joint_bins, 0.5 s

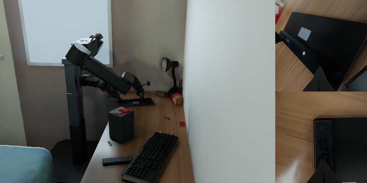R joints -54 -6 95 -83 -73 -76 46, 399 132 31, 39 11 -91, 26 -96 -1, 0. L joints -31 -9 -27 124 -41 -12 -41, 225 79 32, 79 -13 -60, -53 -64 -56, 0. Camera 562 -1829 799, -10 93 -34, 99 10 0

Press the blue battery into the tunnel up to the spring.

130 129 131 116 130 116 128 0 128 128 128 128 128 128 128 0
